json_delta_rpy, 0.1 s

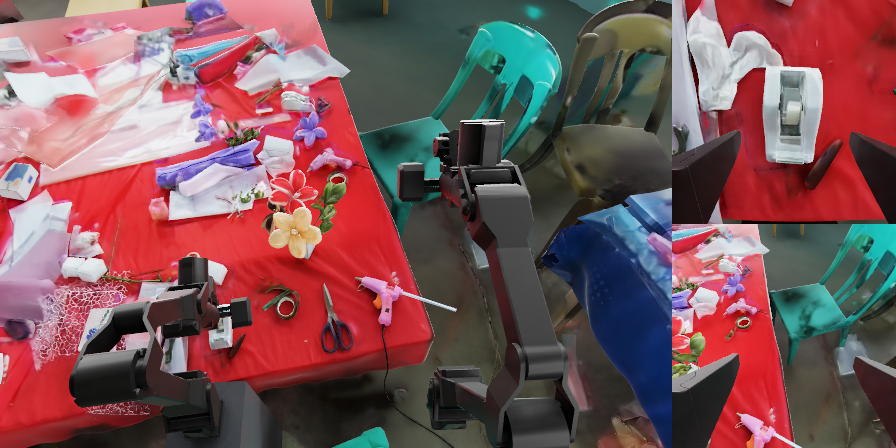R 352 -227 409, 78 2 -63, 1 -100 -1, 86. L 214 253 71, 25 4 -97, 13 -99 -1, 80. Camera -134 -24 975, 56 -1 -83, -3 -100 -1

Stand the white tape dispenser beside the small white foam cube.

{"left": {"position": {"x": 1.0, "y": 0.4, "z": -7.9}, "rotation": {"roll": 0.0, "pitch": 0.2, "yaw": 0.0}}}
